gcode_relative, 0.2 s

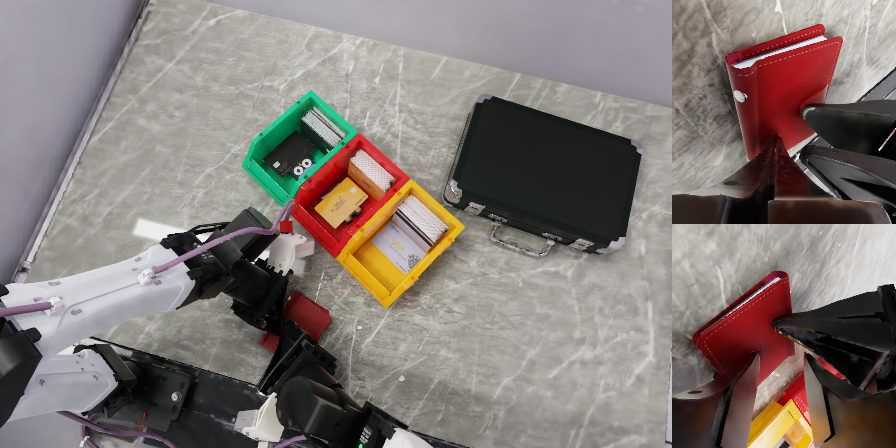R 140 67 42, 29 68 -67, 27 61 74, 39. L 152 95 25, -12 -59 -80, -22 -77 60, 0. Camera 143 -4 766, 26 7 -96, 27 -96 0

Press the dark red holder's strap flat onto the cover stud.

T1 G91 G1 X0.9 Y4.7 Z21.4 A0.2 B-0.2 C0.0 S39.8
T2 G91 G1 X1.6 Y0.4 Z20.1 A-0.5 B0.1 C-0.5 S0.0
